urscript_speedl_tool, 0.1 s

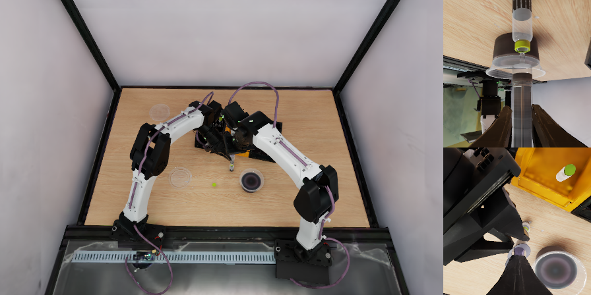R 48 785 437, -16 96 23, 97 11 23, 0. L 37 852 440, 63 62 -47, 60 0 80, 15. Camera 968, 0 87 49, 100 0 0

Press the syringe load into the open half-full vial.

speedl(in_tool([0.000, 0.000, 0.000, 0.02, -0.04, 0.01]), a=5) # right
rq_move(255) # right
speedl(in_tool([0.000, 0.000, 0.000, 0.00, 0.00, 0.00]), a=5) # left
rq_move(255) # left
